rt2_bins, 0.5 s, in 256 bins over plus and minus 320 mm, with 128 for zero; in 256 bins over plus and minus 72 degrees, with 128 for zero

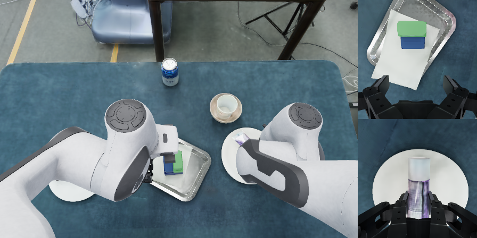R 463 -286 75, 0 0 -100, -64 77 0, 27. L 415 69 171, 0 0 -100, -99 -10 0, 85. Camera 250 -28 882, 38 2 -92, 2 -100 -1

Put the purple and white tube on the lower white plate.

0 129 130 114 128 128 128 70 128 128 128 128 128 128 0
